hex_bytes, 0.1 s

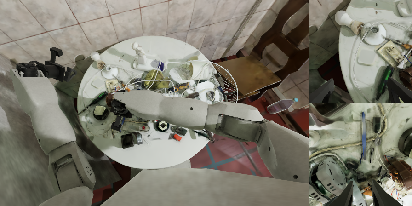R -155 762 232, -13 99 5, -95 -14 27, 25. L -430 666 426, 24 79 56, 92 0 -39, 72. Base. Head 0 69. Camera 914, 0 94 35, 100 0 0

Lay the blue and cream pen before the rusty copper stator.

done
